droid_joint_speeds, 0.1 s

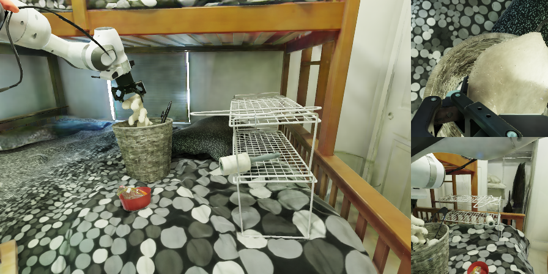R joints 73 42 -44 -77 35 134 139, 627 546 335, 36 27 -89, 87 -45 21, 81. Camera 218 -503 505, 60 74 -30, 78 -63 0

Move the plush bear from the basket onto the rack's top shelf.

[0.67, -0.60, -0.47, -0.70, -0.71, 0.30, -0.24, 0.53]
